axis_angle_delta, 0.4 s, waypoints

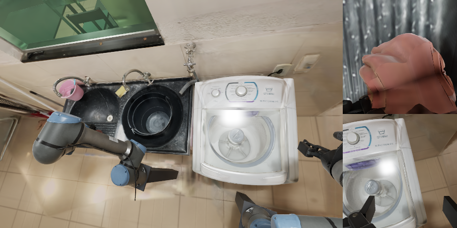R 369 -434 437, 50 2 -87, 0 -100 -2, 87. L 148 861 -24, -18 -4 -98, -96 -23 18, 72. Camera 192 -156 1120, 23 35 -91, 30 -91 -28

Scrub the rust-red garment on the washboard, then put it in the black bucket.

right position: 0.0 0.0 0.0; rotation: 0.50 -0.72 0.48 0.1; gripper: 8.8
left position: 1.3 0.1 -0.5; rotation: -0.99 0.09 -0.12 0.2; gripper: 3.3
